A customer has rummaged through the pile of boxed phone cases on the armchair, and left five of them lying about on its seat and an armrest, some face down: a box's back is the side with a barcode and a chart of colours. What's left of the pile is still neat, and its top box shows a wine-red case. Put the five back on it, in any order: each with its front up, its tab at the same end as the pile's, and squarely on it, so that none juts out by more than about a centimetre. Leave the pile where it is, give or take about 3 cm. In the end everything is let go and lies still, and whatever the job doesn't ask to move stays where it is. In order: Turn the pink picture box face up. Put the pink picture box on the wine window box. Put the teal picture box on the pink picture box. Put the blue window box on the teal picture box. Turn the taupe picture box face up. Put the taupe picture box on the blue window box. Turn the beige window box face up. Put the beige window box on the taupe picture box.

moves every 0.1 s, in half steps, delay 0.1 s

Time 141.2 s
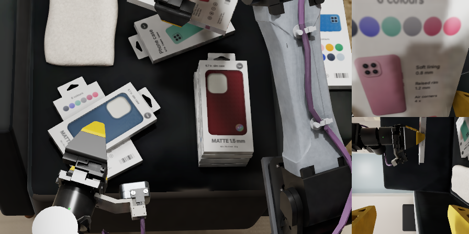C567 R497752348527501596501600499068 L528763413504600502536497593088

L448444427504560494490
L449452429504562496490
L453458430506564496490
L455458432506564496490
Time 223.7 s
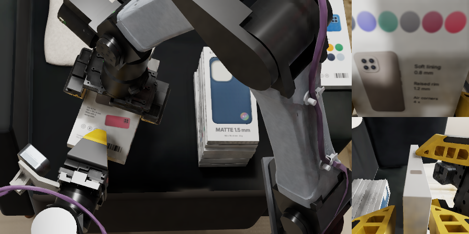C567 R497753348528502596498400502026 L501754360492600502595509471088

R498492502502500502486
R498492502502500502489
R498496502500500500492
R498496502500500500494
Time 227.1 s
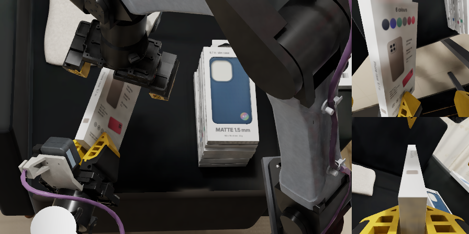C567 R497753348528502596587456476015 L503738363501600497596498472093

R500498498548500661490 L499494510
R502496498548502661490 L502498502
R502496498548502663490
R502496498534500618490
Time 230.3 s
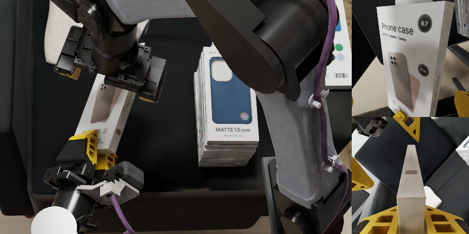C567 R497752348527502596568570479015 L500745364499600501596501473093

L503554480494500498500
L501554478494500498500
L501554478492500496500
L499554480492502496500
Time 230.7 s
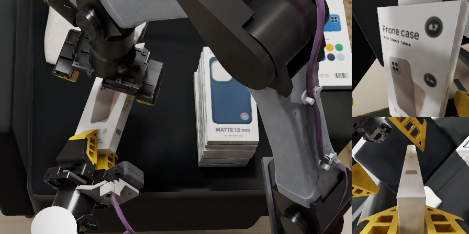C567 R497752348527502596569570479015 L499748364499600501596502473093

L501548482494502496500
L499538486
L497532488
L499530488
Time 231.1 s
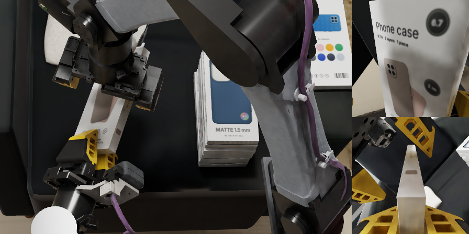C567 R497752348527502596569570479015 L499751363500600500596500473093

L499530488
L501526488
L503516490
L502508494
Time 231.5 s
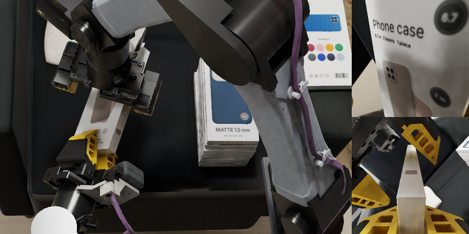C567 R497752348527502596569570479015 L499754363501600500596499473093

L504504494
L504504492
L506504492
L506504492
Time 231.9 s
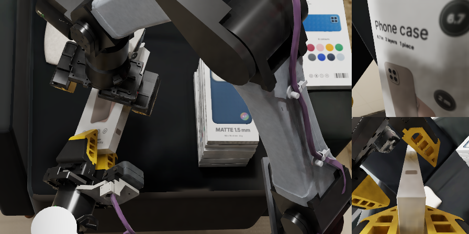C567 R497752348527502596569570479015 L498754363500600500596500472093

L506502492
L504502494
hold
hold
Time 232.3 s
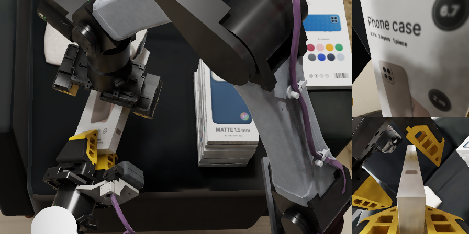C567 R497752348527502596569570479015 L499755362501600499596499472093

hold
R500502500509500528490
R500502500517500557490
R500502500526500587490
R500502500531500608490
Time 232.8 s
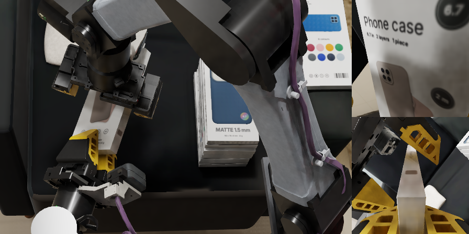C567 R497752348527502596563575481015 L499755362501600499596499472093

R500502500533500610490
R500502500531500604490
R500502500522500573490
R500502500514500547490
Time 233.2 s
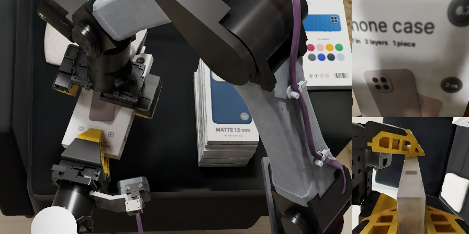C567 R497752348527501596517598494015 L499755362501600499596499472093

R502502500509500526490 L500500500498500500493
R500502500505500516490 L500500500498500500493
R502502500503502512490 L500500500500500500486
R502502500503502510490 L500498500500500500486
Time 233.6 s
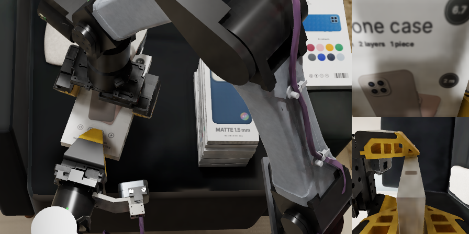C567 R497752348526501596505600497015 L499755362501600499596499472088

R502502500503502510490 L500500500500500500493
R502502500503502510490 L500500500500500500493
R502502500501502510490 L500500500500500500493
R502502500502502508490 L502500500
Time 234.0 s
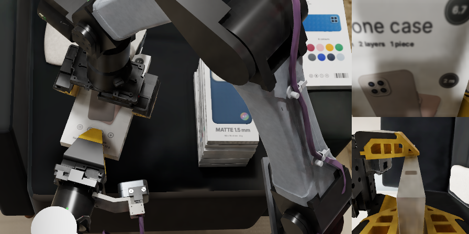C567 R496752348526501597505600497015 L499755362500600499596500473088

R502502498502502508490
R504502498502502506490 L504498500
R504502498502502506490 L506498500
R506502498502502506490 L506498498
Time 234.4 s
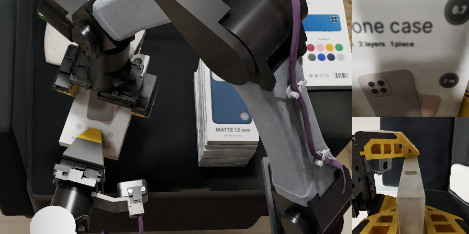C567 R496752348526502597504600497015 L498755362499600499596500473088

R504502498502502506490 L506498498
R504502498502502506490 L506498498
R504500498 L506498500
R504500498 L506498498
R504500498 L506498498
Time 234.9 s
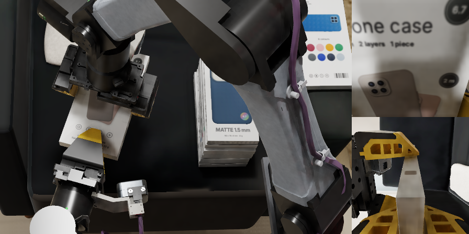C567 R496752348526502597503600497015 L498755362499600499596501473088

R504500498 L506498498
R504502498 L506498498
R504500498502502502531 L506498498
R504502498502502502531 L506498498
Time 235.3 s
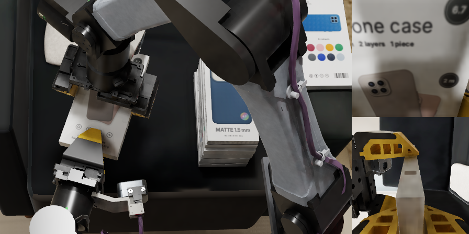C567 R496752348526502597503600497015 L498755362499600499596501473088

R502502500498500492522
R496508502491496478500 L492498508
R494510502489496471500 L487498511504498506490
R494510502488496469500 L487498511504498506490
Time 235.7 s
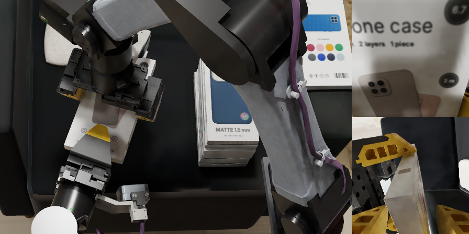C567 R497751348529500596488599504045 L500755360503600497596496471088

R494510500488496469523 L494498532504498506490
R494510500489496471523 L499498550504498506490
R494510500489496475512 L508500575504496506490
R496510500491496480500 L513500595504496506490
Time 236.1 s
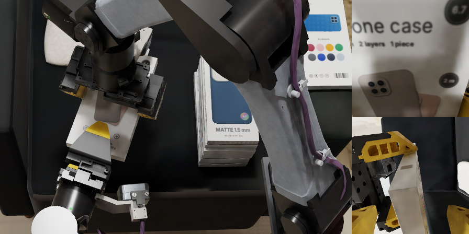C567 R498751348529500596492600502067 L501755363502600497596497471088

R496510500493496484500 L517504595502494504490
R496510500493498486500 L541512570500486500490
R498510500495498490500 L560520549498480500490
R500508500496500494500 L574526538498476498490
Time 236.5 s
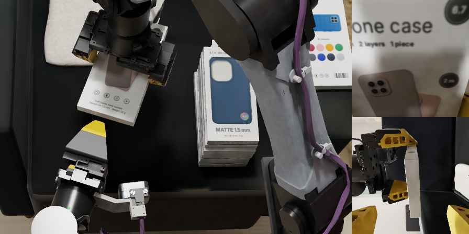C567 R497751348528500596498600500067 L504754375499600499595500469088

R500506500 L561526525498478500490
R500504498 L561532513500476500490
L564534509502474502490
L574536508504472504490
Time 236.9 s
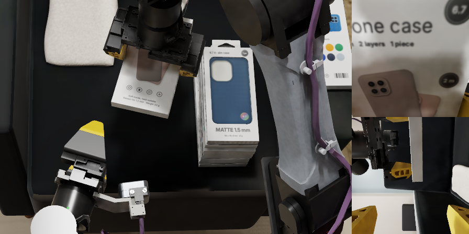C567 R497751348527501596501600498067 L516756379501600497597498476088

L559526515506478504490
L555522519510476506490
L553522521512474509490
L565524515512472509490
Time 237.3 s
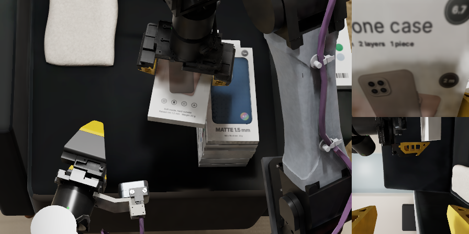C567 R497751348527501596501600498067 L528762377502600494599497483088

L553516521512476509490
L551518525514476509490
L547520526514476509490
L549522520512476509490
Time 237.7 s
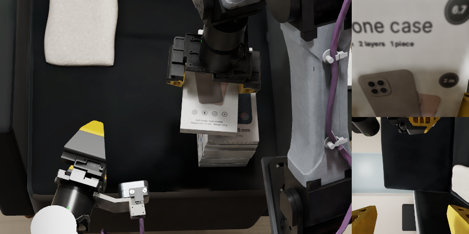C567 R497751348527501596501600498067 L540766375501600494600498493088

L545522518510480506490
L529528517510482506490
L517534515508486504490
L511538511506490504490
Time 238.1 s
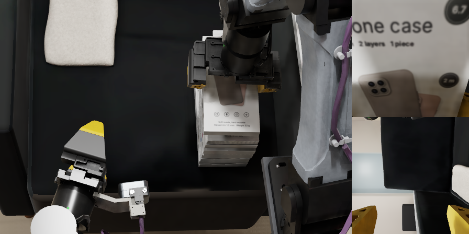C567 R497751348527501596501600498067 L548768376500600497600500499088

L510534508506492504490
L508526508506494504490
L503524510506494504490
L501526510506496504490
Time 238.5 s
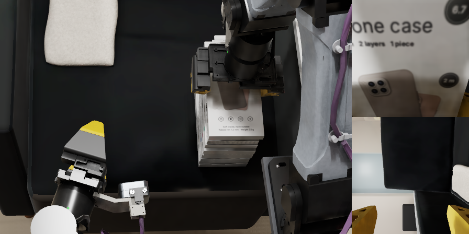C567 R497751348527501596501600499067 L549772376500600497600500501088

L499530510504496504490
L500530508
L499524510504498504490
L497516516506498504490
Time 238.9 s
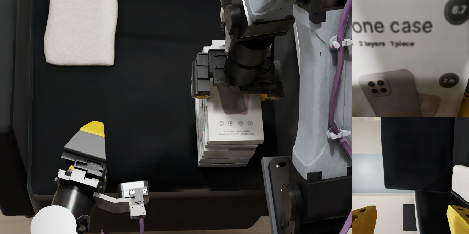C567 R497752348527501596501600499067 L550774375500600496600500502088

L497510518508498504490
L497508518506498504490
L497508516506498504490
L499508514506498504490
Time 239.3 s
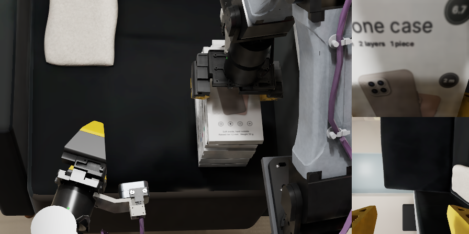C567 R497752348527501596501600499067 L550775375500600497600500502088

L497508514504498504490
L497506510
L496502508
L496502508
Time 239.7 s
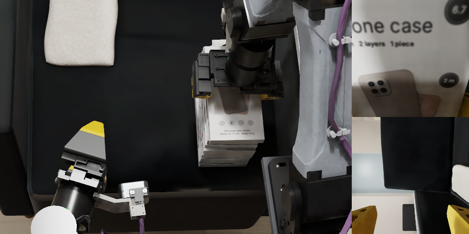C567 R497752348527501596501600499067 L550776376500600498600500503088

L496500508
L496500506
L496500504
hold
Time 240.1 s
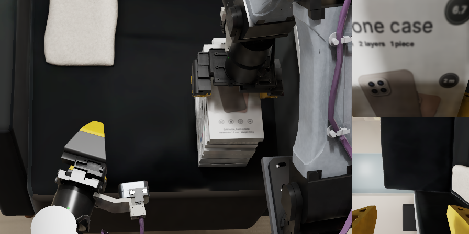C567 R497752348527501596501600499067 L550776377499600499600501503088

hold
hold
L498500500500500500514
L498500500500500500506
L498500500500500500505
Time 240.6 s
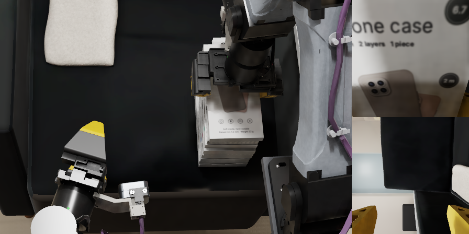C567 R497752348527501596501600499067 L550776377499600499600501503090

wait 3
L497482516508500500500
L494464534514500503500
L494446534514500503500
L494428532512500503500
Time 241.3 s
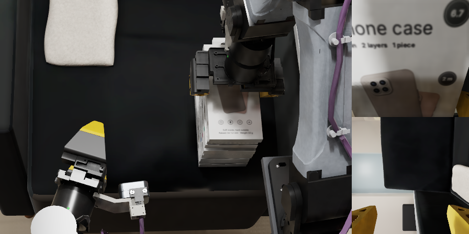C567 R497752348527501596501600499067 L550776378499600500600501503092

L499398524510500501500
L506380508
L524364501
L540358496494500500500
